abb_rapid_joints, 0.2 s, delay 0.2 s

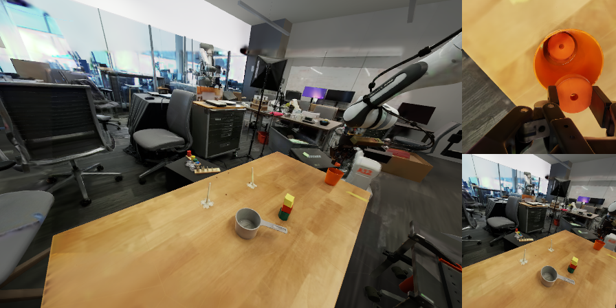R joints -24 38 -12 -106 11 144 -6, 527 -370 129, 1 -2 -100, 59 81 -1, 36. Camera 385 557 452, 66 -61 -44, -63 -77 12
MoveAbsJ [-23.6,37.9,-11.9,-106.1,10.8,144.5,-6.0], vmax, fine, tool0;
g_MoveTo 36.2;

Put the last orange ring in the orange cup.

MoveAbsJ [-24.0,37.0,-11.3,-109.6,11.3,146.0,-7.9], vmax, fine, tool0;
g_MoveTo 0.3;
